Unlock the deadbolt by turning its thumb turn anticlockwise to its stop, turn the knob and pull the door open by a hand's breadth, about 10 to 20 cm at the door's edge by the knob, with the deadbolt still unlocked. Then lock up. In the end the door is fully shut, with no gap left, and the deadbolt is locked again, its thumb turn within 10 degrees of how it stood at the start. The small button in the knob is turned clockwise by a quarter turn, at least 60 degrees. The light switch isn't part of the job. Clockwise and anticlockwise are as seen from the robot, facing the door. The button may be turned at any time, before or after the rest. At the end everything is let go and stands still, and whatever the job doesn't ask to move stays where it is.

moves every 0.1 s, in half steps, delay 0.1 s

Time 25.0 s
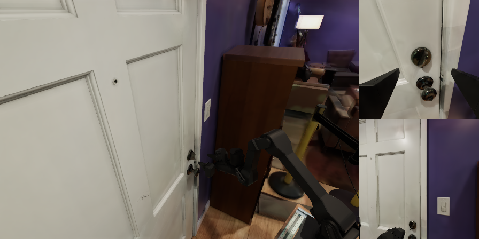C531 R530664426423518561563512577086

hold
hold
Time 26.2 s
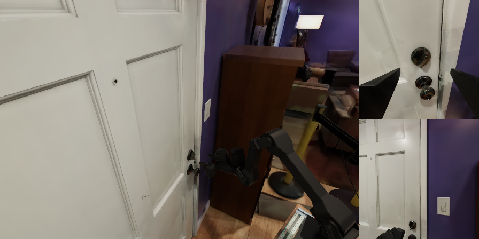C531 R530664426423518561563513577085

hold
hold
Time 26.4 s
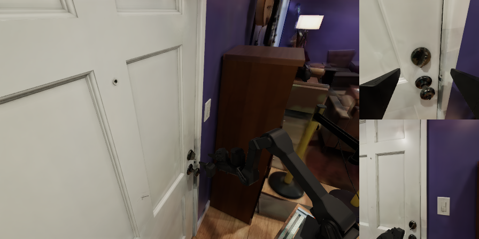C531 R530664426423518561563513577085

done
